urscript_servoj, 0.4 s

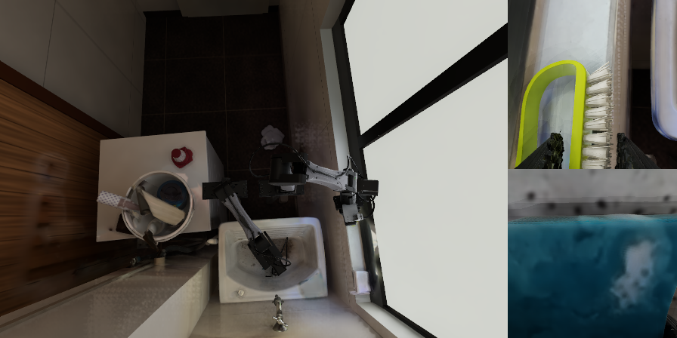R joints 32 182 100 5 7 36, 379 82 -227, 27 2 -96, -8 -100 -4, 69. L joints 80 75 45 -37 34 74, 140 389 234, 61 22 -76, 6 -97 -22, 30. Camera 133 -2 1228, -20 1 -98, 5 100 0
servoj([0.5639, 3.1759, 1.7495, 0.0945, 0.1202, 0.6358]) # right
rq_move(68) # right
servoj([1.3991, 1.3163, 0.7832, -0.6416, 0.5971, 1.2855]) # left
rq_move(174) # left

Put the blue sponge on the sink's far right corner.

servoj([0.5724, 3.0479, 1.5993, 0.1233, 0.1174, 0.6448]) # right
rq_move(87) # right
servoj([1.4930, 1.1854, 0.9529, -1.0078, 0.6508, 1.4123]) # left
